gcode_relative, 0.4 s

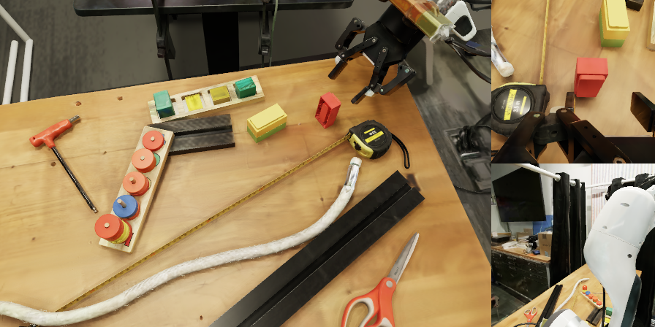R 443 268 61, 36 -58 -73, -84 -55 3, 56. Camera 869 92 601, -46 0 -89, 0 100 0

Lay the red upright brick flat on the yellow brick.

G91 G1 X0.2 Y0.2 Z-0.3 A-0.1 B-0.2 C0.0 S56.2
